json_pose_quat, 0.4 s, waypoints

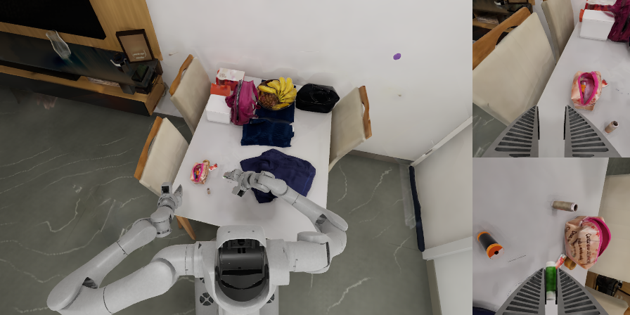R 507 48 88, 47 53 -71, 18 73 66, 16. L 400 309 181, 73 5 -68, 7 -100 0, 40. Camera -119 20 1330, 51 -2 -86, -3 -100 1
{"right": {"position": [0.507, 0.048, 0.088], "rotation": [0.195, 0.170, 0.909, 0.325], "gripper": 0.016}, "left": {"position": [0.400, 0.309, 0.181], "rotation": [0.016, -0.915, -0.031, -0.401], "gripper": 0.040}}

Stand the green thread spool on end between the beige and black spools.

{"right": {"position": [0.443, 0.067, 0.076], "rotation": [0.345, -0.081, 0.915, 0.193], "gripper": 0.012}, "left": {"position": [0.400, 0.309, 0.180], "gripper": 0.041}}
